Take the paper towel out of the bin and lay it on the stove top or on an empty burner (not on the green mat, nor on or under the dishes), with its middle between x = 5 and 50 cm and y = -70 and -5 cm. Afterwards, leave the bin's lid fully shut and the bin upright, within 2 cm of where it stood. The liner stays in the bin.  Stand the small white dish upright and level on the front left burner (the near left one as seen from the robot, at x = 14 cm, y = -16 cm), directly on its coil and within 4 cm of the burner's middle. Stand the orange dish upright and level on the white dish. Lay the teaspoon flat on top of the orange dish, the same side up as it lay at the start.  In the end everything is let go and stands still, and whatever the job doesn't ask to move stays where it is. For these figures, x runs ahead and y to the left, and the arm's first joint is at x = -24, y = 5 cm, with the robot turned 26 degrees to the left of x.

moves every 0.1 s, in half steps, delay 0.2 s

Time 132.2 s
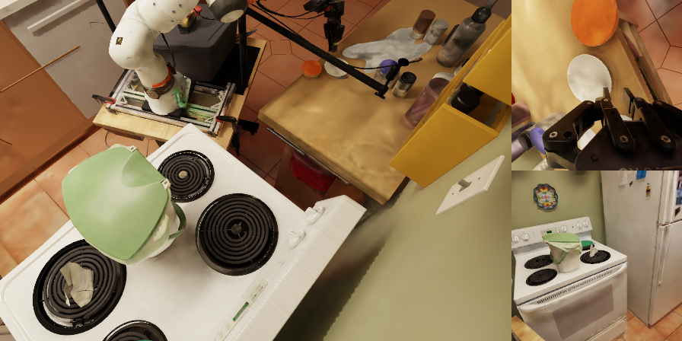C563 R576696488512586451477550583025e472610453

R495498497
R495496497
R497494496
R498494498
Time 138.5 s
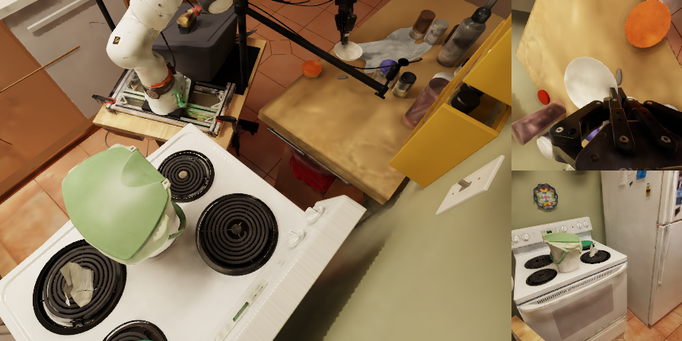C563 R578671469512585449484552584006e465600448

R494394440505504505494
R494394440507504505494
R489396437507504505494
R485400433507506505494
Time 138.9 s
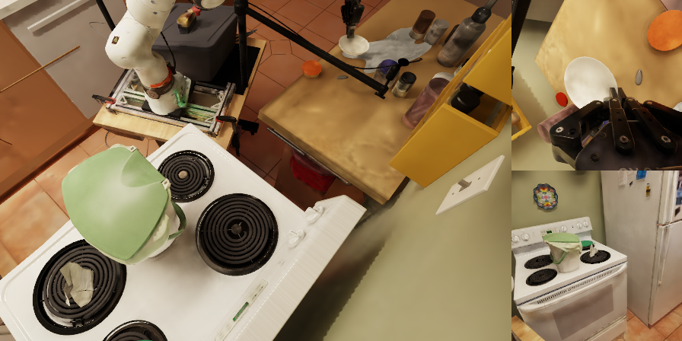C563 R578655458509585448488553584006e461595446

R472408427507510505494
R461414423507512505494
R451430424507512505494
R443442427507512505494
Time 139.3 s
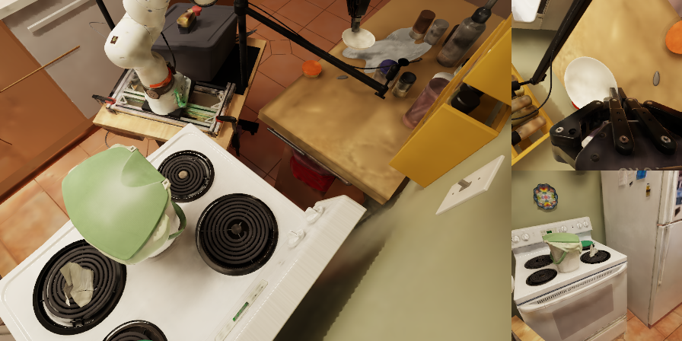C563 R574642447506585448494553585006e457592444

R450458444505510503494
R440472446503510504494
R432482447503512504494
R435486453503510504494
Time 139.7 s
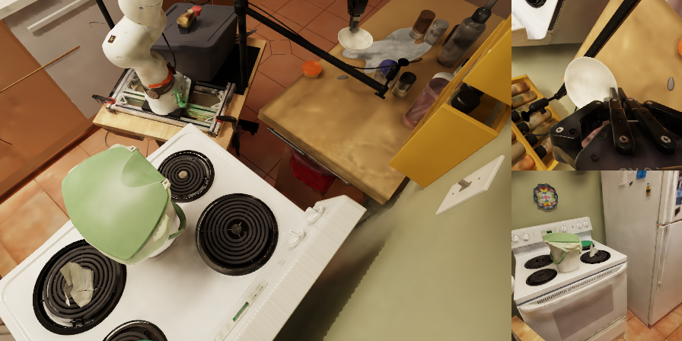C563 R568635437501586449501551586006e452587441

R428490449502514502494
R424494450502516500494
R433498457502514498494
R431500455501514496494
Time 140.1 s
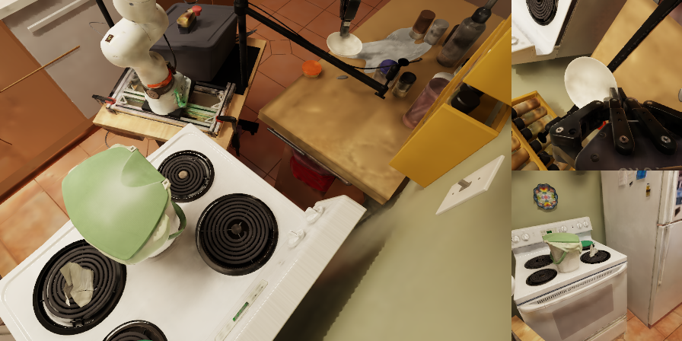C563 R558634428494586449506551586006e445583440

R429500451501516496494
R436500459501514496494
R433500455501514496494
R429504453501514496494
